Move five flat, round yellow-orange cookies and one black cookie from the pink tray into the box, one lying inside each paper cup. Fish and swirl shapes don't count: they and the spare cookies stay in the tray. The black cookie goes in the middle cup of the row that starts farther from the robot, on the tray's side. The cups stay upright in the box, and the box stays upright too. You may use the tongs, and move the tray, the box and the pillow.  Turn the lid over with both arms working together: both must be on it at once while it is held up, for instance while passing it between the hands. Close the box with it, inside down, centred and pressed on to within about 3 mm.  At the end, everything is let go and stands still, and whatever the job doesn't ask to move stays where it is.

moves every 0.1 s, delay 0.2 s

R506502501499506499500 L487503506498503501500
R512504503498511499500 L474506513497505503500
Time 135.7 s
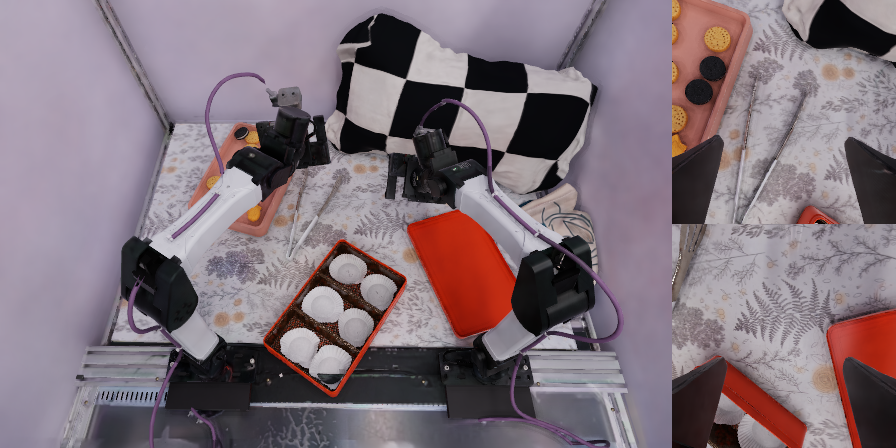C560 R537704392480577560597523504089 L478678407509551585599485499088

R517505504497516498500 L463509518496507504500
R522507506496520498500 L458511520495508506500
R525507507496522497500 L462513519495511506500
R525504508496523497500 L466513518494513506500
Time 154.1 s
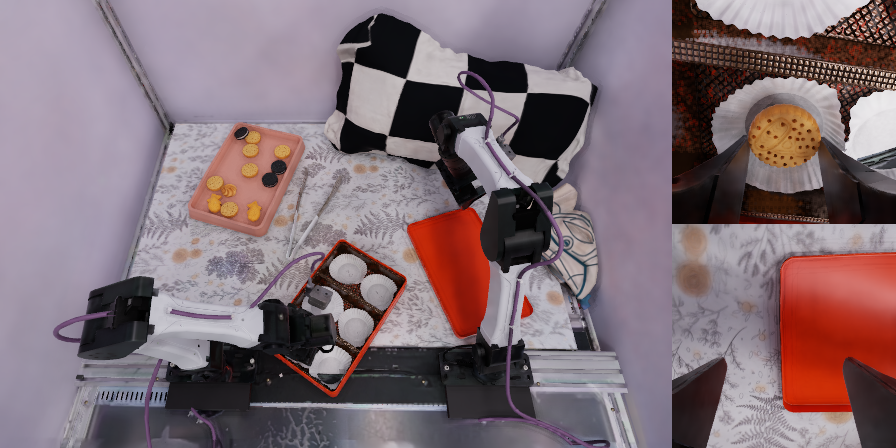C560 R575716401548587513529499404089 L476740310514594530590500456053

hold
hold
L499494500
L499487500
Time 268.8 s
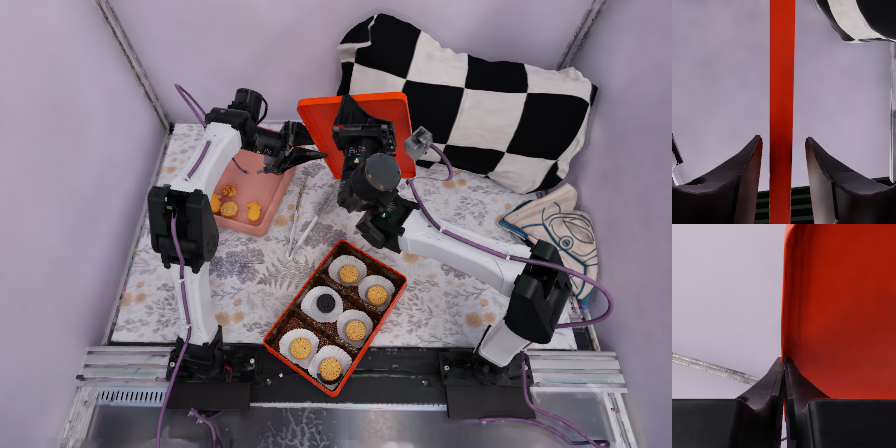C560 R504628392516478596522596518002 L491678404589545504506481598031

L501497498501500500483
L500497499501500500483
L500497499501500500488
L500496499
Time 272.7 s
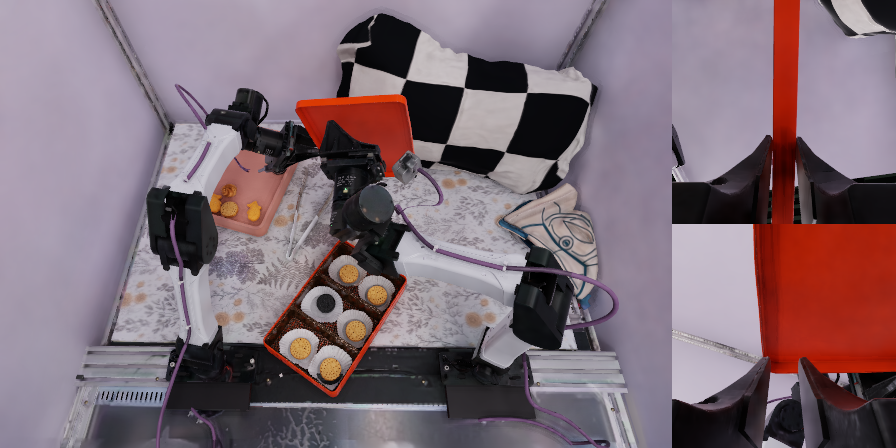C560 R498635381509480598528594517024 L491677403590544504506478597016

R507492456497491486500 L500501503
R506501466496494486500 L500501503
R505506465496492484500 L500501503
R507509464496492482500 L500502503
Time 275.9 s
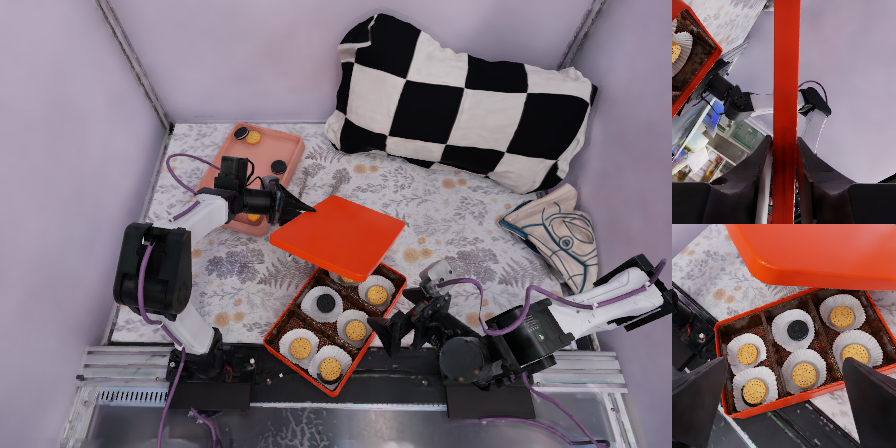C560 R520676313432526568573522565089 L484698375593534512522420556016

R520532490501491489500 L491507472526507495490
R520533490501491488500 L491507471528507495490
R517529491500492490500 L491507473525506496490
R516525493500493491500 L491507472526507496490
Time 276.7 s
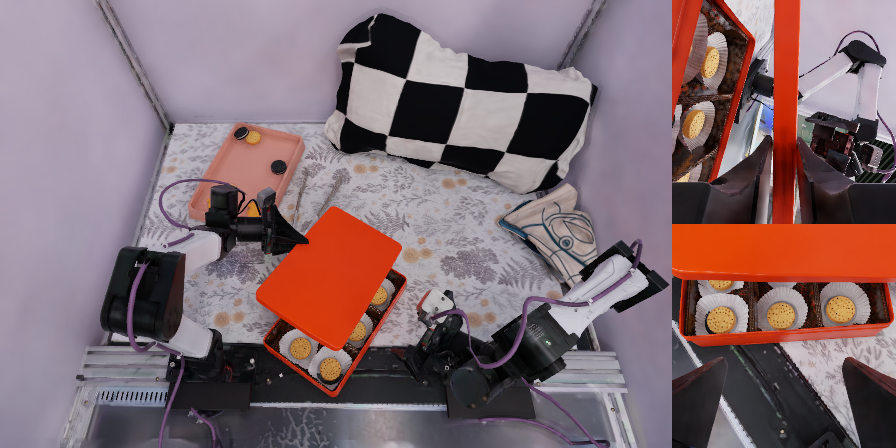C560 R530694306427543553560502580089 L480706360596524513522404520016

R505504501498501501500 L494504483518504497490
R503502501498501502500 L495504484515503498490
R502501501 L495504485513503498490
R501501500499501502500 L495503486512503498490
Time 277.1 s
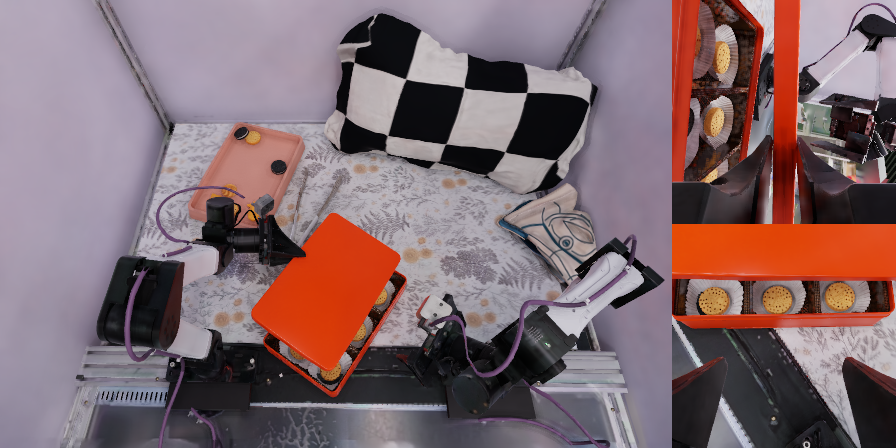C560 R532697305428547551558499582089 L478708354597520512520402505016

R501500500 L495504487511502498490
R501500500 L495504488509502498490
R501501500499501502500 L496503491507501499490
R502502501 L497501493505501499490
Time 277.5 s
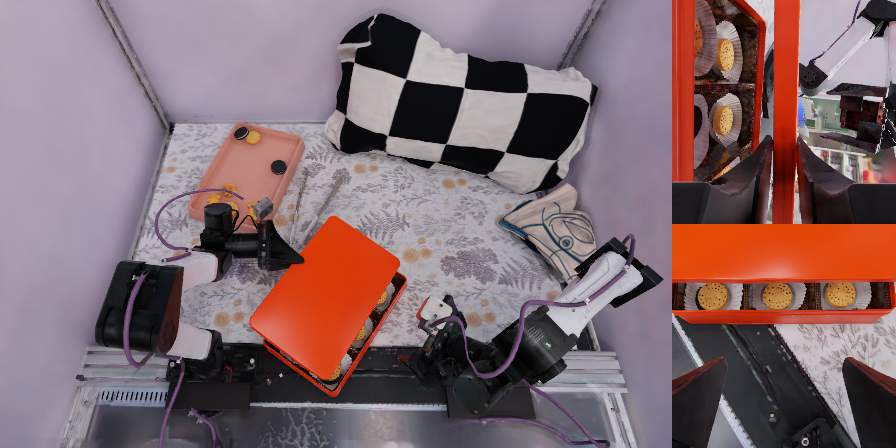C560 R533698305428548550557498582089 L478709351598518512519402496016

L497501494504500499490
L497501494503500499490
R500498501499501503500 L497502494
R499497501499501503500 L498501495
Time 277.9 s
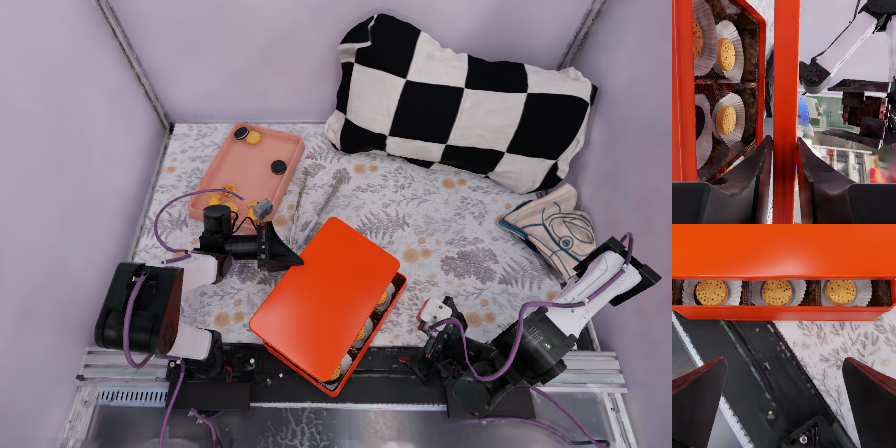C560 R533699305429549550556497583089 L477709350598517512518402493016

R499497501499501503500 L499500498
R499498501
R499498501
R499498501
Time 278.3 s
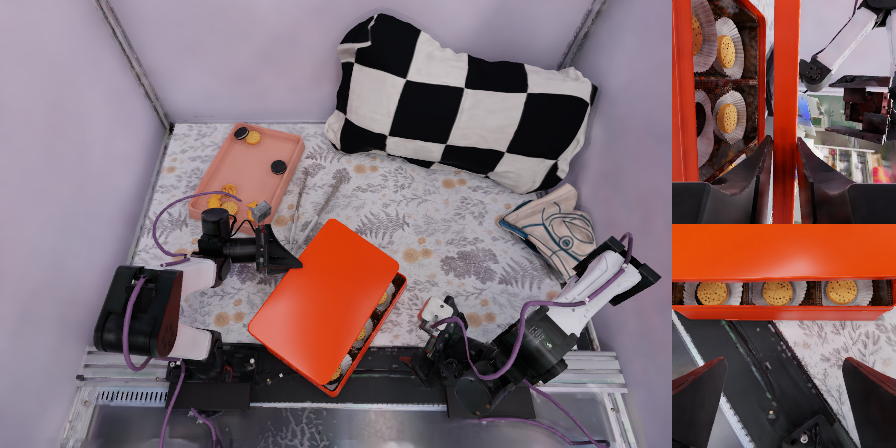C560 R533699305428549550556499583089 L477709349598516512518402491016

R499498501
R499498501
R499498501
R498498501
R499498501
R499498501
hold
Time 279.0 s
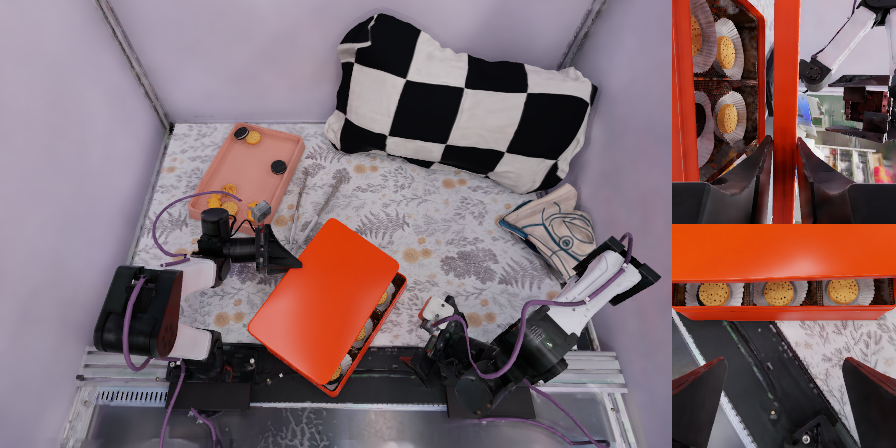C560 R533699305428548549556500583089 L477709349598516512517402491016

hold
hold
hold
L510504495
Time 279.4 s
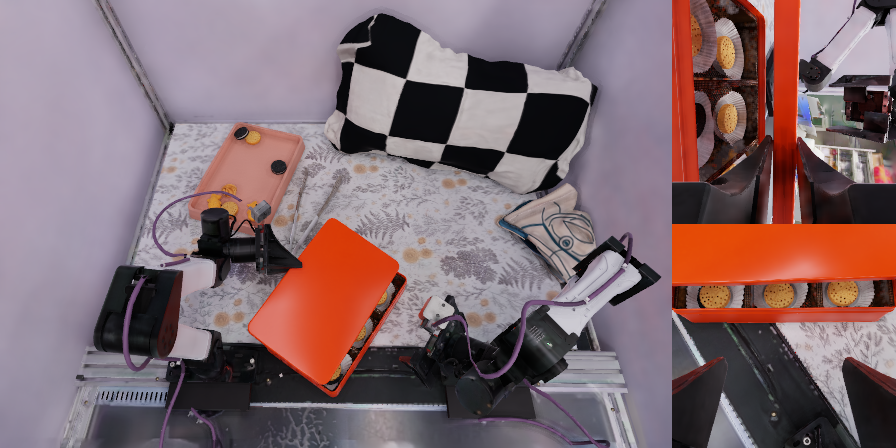C560 R533699305428548550557500582089 L477709349598516512517402491016

L518507490499501499490
L521508490
L521508495
L518506503501498499490
L516505505502497499490
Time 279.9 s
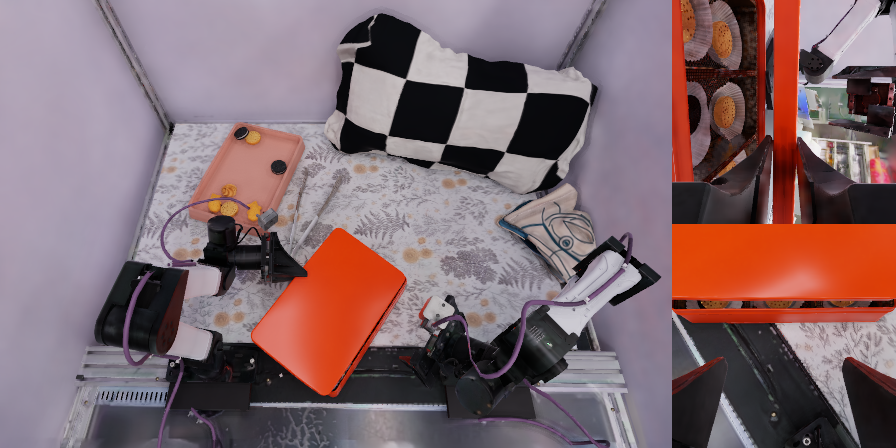C560 R533699305428548550557500582089 L480712345598516508516402492016

L513504505501497500490
L508504506502496500490
L506504507502496500490
L504508507501496500490
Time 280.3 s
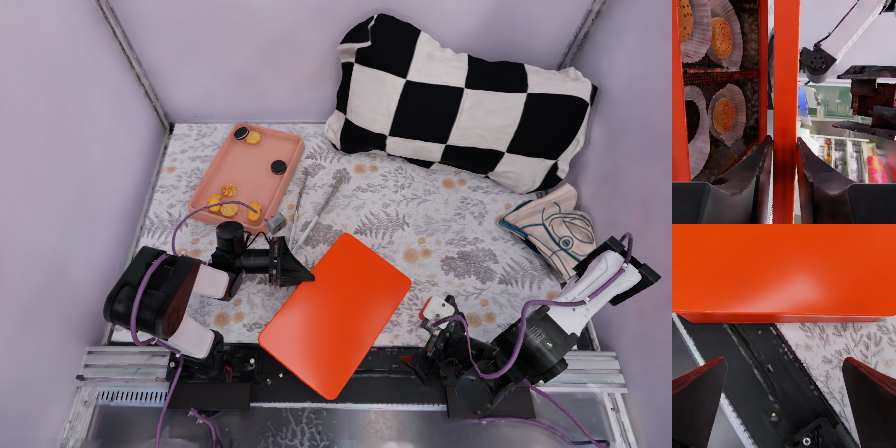C560 R533699305428548550557500582089 L484714343599515507515402492016

L504507506501497500490
L504506506501497500490
L504506506502497500490
L504506505501497501490
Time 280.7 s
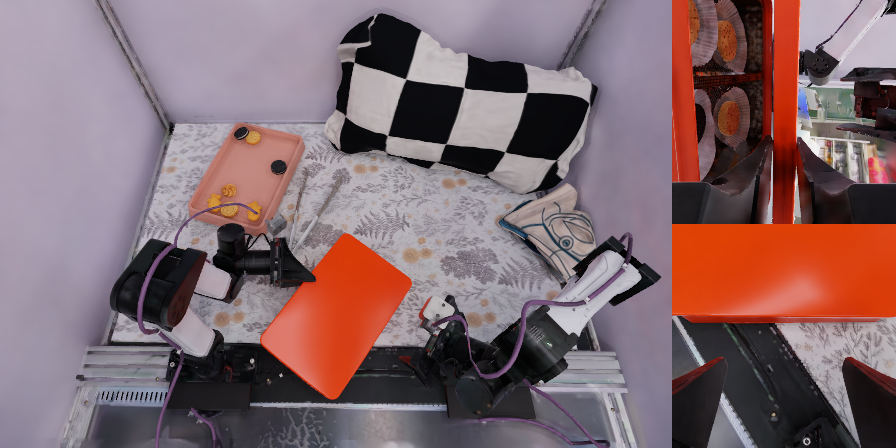C560 R533699305428548550557500582089 L484716344599515507515401492016

L503505505501497501490
L504503505501497501490
L504502505501497501490
L504502505501497501490
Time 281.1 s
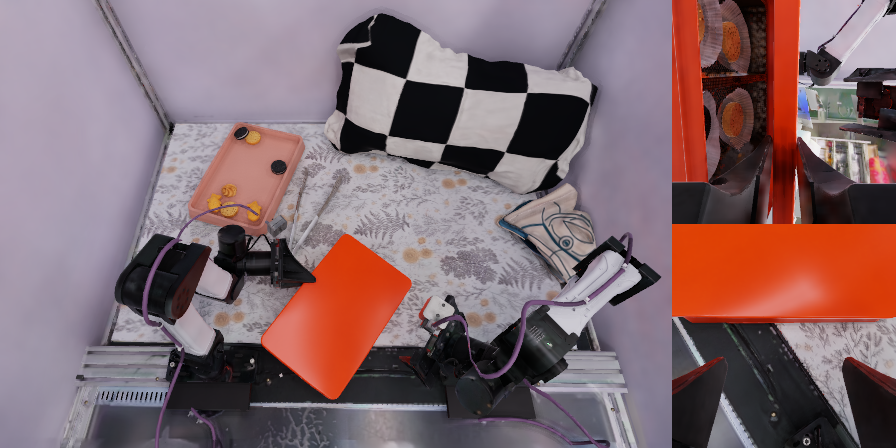C560 R533699305428548550557500582089 L484717344599515508515401492016

L503502505
L503502505
L503502504
L502502503
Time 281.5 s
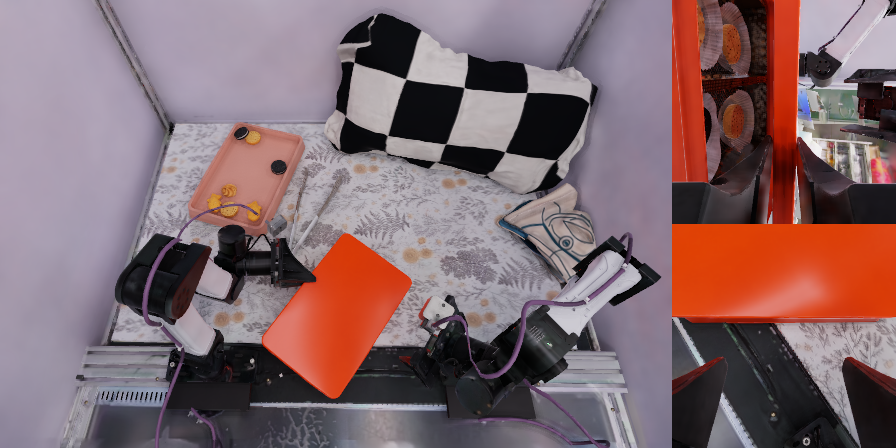C560 R533699305428548550557500582089 L484717344599515508515402492016

L501501502
hold
hold
hold
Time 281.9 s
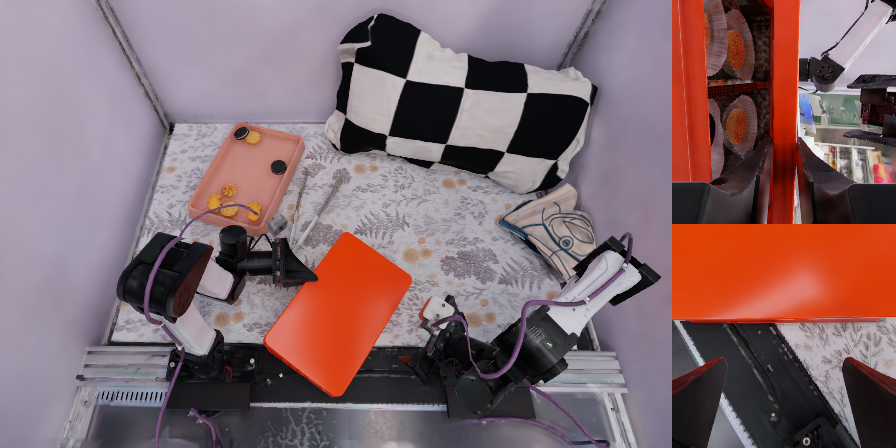C560 R533699305428548550557500582089 L485718345598516510516402491016

hold
L499499501
L498499502501501499490
L496499503
L495499504
L494498503
L493497504
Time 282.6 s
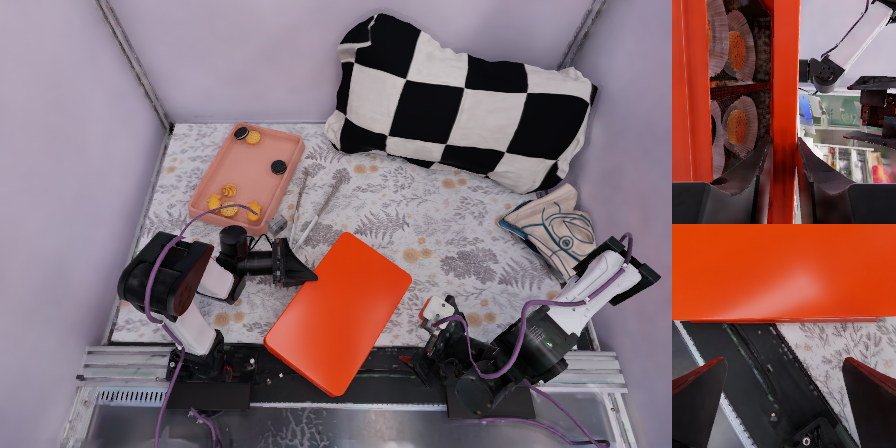C560 R533699305428548550557500582089 L485718345598516511517402492016

L492498505
L492498505
L492497506
L493497507
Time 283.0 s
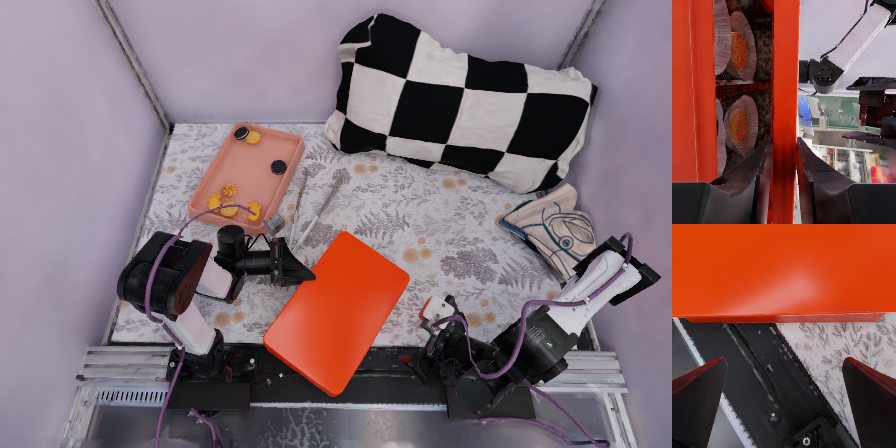C560 R533699305428548550557500582089 L484718346598515511516402493016

L494496506
L496496505
L497496504502502499490
L498495504503502499490
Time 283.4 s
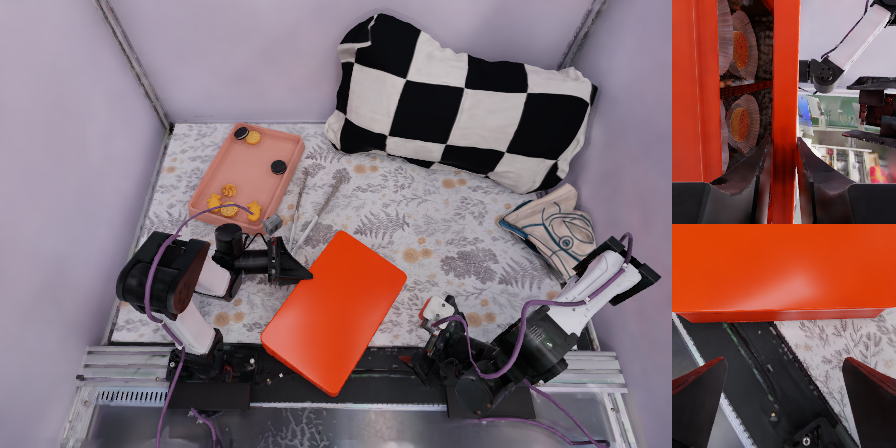C560 R533699305428548550557500582089 L482719347598516511517402493016

L498495504503502499490
L498495504503502499490
L498495504503502499490
L499496503
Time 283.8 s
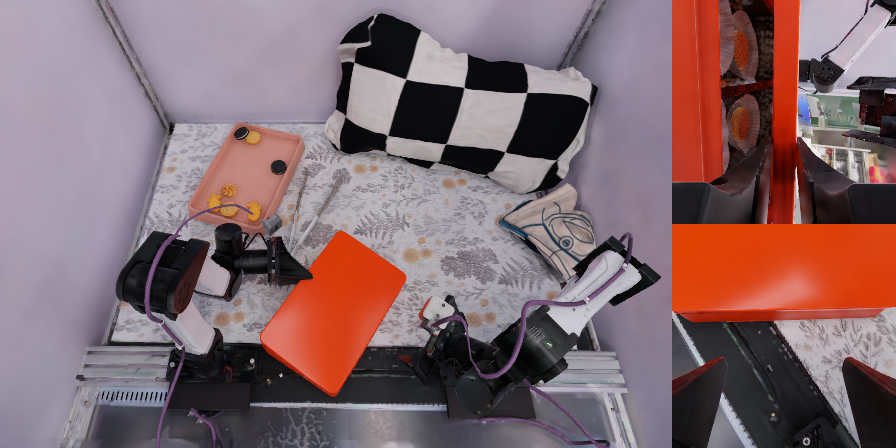C560 R533699305428548550557500582089 L482719347598516511516402493016

L499497502
L500498501
hold
hold
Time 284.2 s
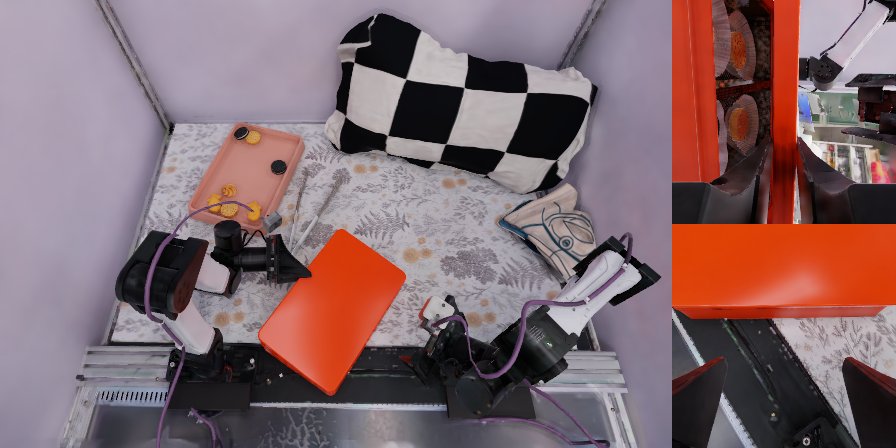C560 R533699305428548550557500582089 L481718348598515510516402492016

hold
hold
hold
hold
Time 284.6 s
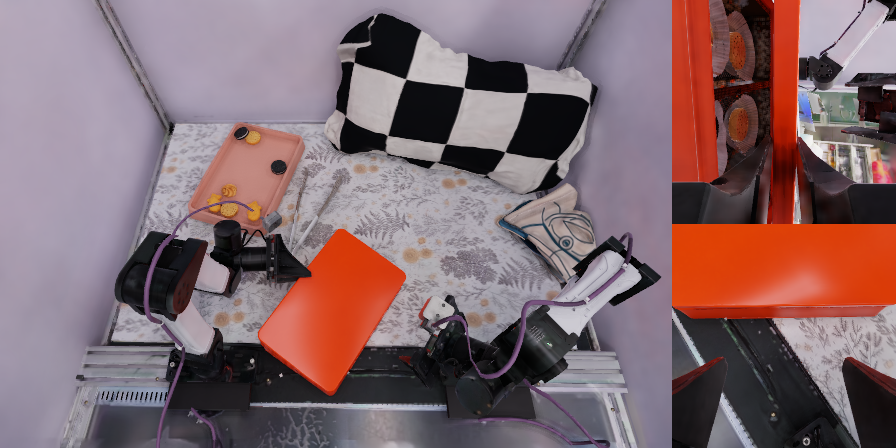C560 R533699305428548550557500582089 L481718348598515509516402491016

L499500501500500500509
hold
L498500502500500500518
L498500502500499500518
L497501502500499501530
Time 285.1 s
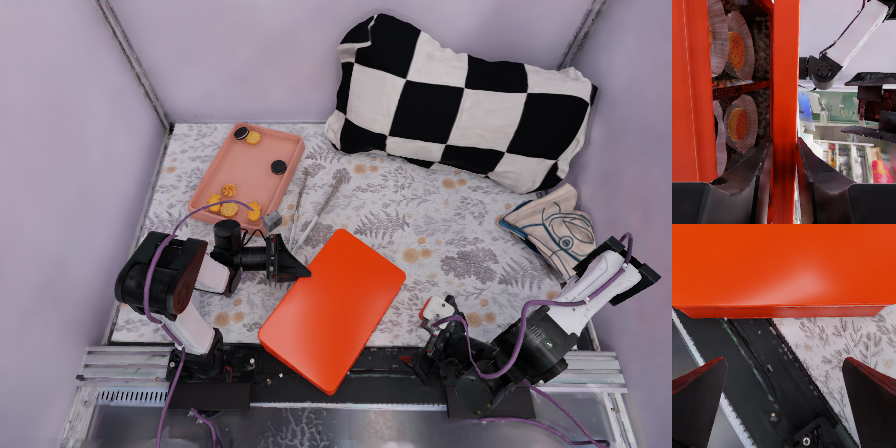C560 R533699305428548550557500582089 L481718348599514509515402491018

L498502501500499501518
L498502501499499501512
L499503500
L499503500
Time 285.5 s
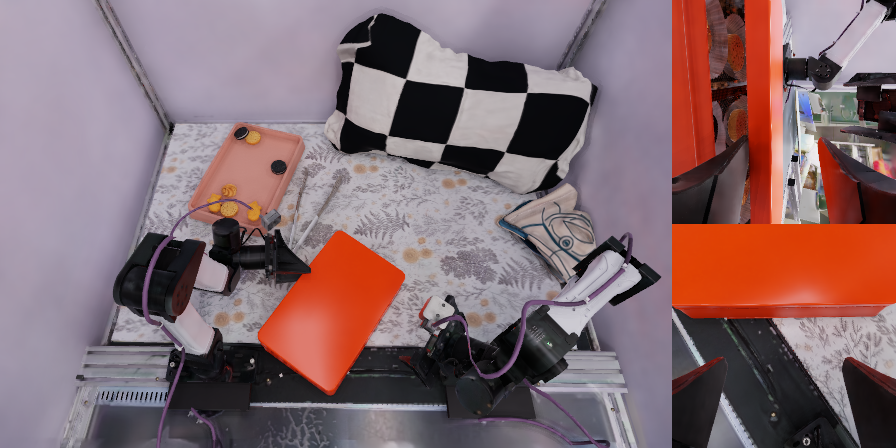C560 R533699305428548550557500582089 L481717348599514510515402490049

L499503500
L499503500
L499502500
hold
